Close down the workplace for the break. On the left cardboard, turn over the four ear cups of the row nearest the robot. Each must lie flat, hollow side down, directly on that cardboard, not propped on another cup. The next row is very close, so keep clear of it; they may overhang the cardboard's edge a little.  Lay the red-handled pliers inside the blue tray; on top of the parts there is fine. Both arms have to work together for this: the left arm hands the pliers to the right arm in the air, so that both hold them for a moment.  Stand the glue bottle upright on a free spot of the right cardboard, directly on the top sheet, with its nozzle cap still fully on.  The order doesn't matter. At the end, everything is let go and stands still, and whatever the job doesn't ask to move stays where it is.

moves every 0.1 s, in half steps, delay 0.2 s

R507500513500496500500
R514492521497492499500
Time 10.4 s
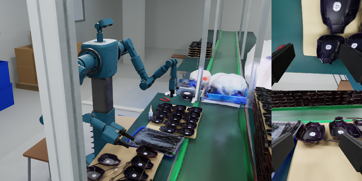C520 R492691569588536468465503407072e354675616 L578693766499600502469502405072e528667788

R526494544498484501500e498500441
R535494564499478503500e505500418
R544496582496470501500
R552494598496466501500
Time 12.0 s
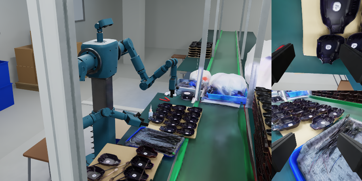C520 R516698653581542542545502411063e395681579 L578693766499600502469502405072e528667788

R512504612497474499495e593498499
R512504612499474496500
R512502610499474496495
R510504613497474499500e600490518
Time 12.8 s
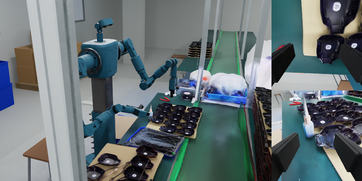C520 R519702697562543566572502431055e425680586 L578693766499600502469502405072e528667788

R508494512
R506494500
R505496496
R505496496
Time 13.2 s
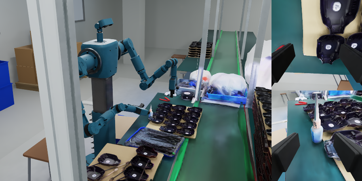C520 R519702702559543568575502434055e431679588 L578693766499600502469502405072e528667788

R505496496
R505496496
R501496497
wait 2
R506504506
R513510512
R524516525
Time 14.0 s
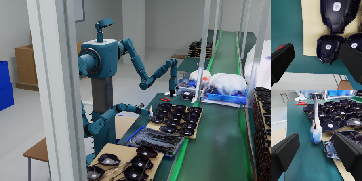C520 R520703702559543568575501434055e433679590 L578693766499600502469502405072e528667788

R532524535
R533524539499500498500
R530522538
R524516532e524494532
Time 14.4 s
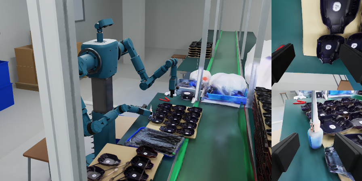C520 R526708709559543568575500434055e436679596 L578693766499600502469502405072e528667788

R522514526e522494526
R515510518
R509506514
R504502505500500500494
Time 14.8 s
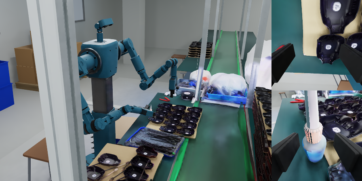C520 R530710714559543568575501434055e439679601 L578693766499600502469502405072e528667788

R501498502500500500494
R500500500500500500489
R500500500500500500489
R500500500500500500489
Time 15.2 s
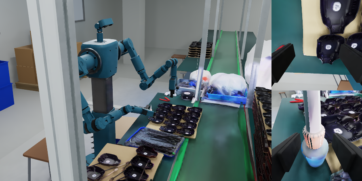C520 R531711714559543568575501434043e440678602 L578693766499600502469502405072e528667788

R500500500500500500489
R500500500500500500489
R500500500500500500489
R500500500500500500494
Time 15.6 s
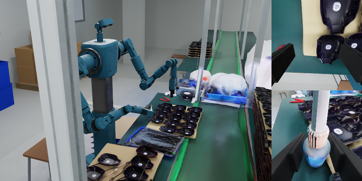C520 R531711714559542568575501434033e440678602 L578693766499600502469502405072e528667788

R500500500500500500494
R500500500500500500494
R500500500500500500504
hold
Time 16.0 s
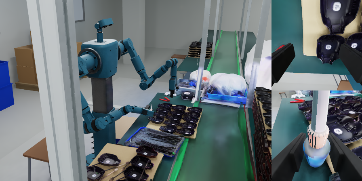C520 R531711714559542568575501434033e440678602 L578693766499600502469502405072e528667789

hold
R500490500 L498502507500502500500
R500482500 L495506515500504500500
R500464489 L490512531500508500489
R500448481500502500500 L484516546500512500489
R500436458500508500500 L481522560500514500485
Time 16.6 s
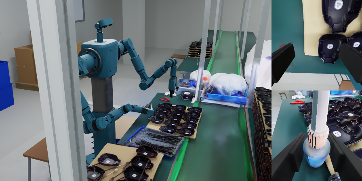C520 R531705714560543568575500434033e441677599 L577695770499600503464502407064e526669794

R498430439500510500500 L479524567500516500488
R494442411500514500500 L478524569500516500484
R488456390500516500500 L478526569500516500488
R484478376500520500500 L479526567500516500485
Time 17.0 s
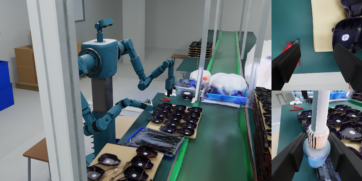C520 R531692701564543564570500429030e439676591 L573699782500600502454502411046e521671804

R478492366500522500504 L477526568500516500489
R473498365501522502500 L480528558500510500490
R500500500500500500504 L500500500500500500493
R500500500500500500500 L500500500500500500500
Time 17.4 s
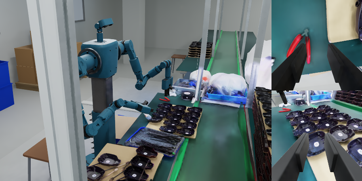C520 R527689675573543554559500419022e428677578 L569705795500600502445501416028e514673816

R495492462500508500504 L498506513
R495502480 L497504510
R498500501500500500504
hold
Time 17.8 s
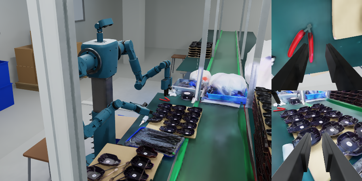C520 R526689672574543552557500418016e425677576 L569705796500600501444501417027e513674818

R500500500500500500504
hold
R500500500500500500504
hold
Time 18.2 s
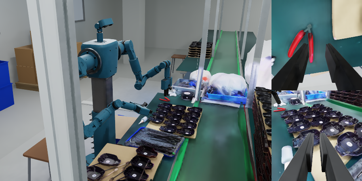C520 R526689672574543552557500418008e425677576 L569705796500600501444501417027e513674818

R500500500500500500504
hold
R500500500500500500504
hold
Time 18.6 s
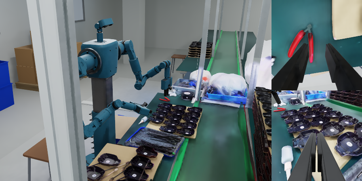C520 R526689672574543552557500418000e425677576 L569705796500600501444501417027e513674818

R500500500500500500504
hold
R499502503507502508514
R498502505514506516506
R496502508527516535500
R493504511539524550500
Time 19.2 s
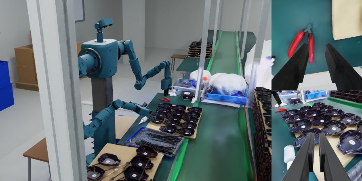C520 R526690673572545553556508417006e426678578 L569705796500600501444501417026e513674818

R491502518546534562511
R490504520549540572511
R492500524548546570511e510522607
R490502520544550571507e511518619
